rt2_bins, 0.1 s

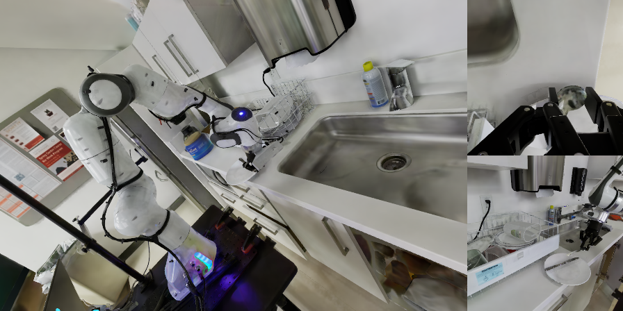R 438 62 72, 3 46 -89, -99 14 4, 35. Camera 82 -744 615, 31 85 -43, 66 -51 -55

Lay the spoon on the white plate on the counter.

0 125 139 128 128 128 127 254
